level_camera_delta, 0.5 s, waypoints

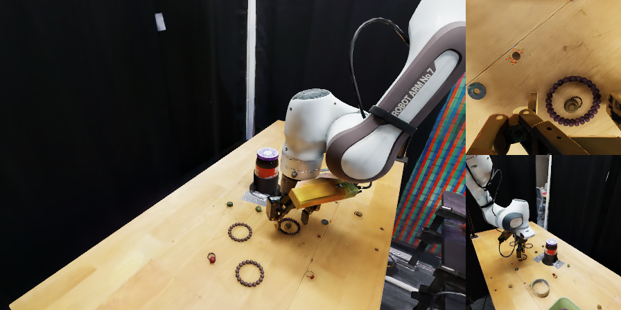R 149 470 452, -1 100 -2, -96 -1 -28, 75. Camera 484, 0 50 87, 100 1 0

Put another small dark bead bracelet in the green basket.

R498505501502500499499
